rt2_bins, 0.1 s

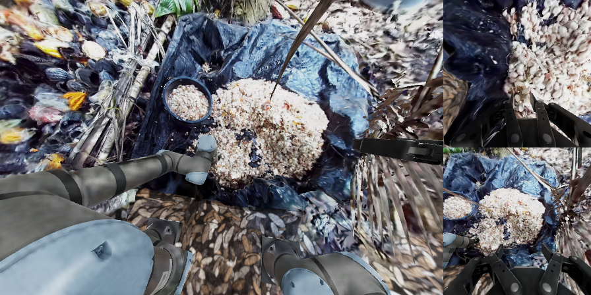R 370 -340 534, 50 1 -87, -2 -100 -3, 88. L 397 89 43, -6 4 -100, 77 -63 -7, 41. Camera 228 -40 803, 36 11 -93, 13 -99 -7

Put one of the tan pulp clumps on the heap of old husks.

0 128 128 128 128 128 128 0 128 128 127 128 128 128 136
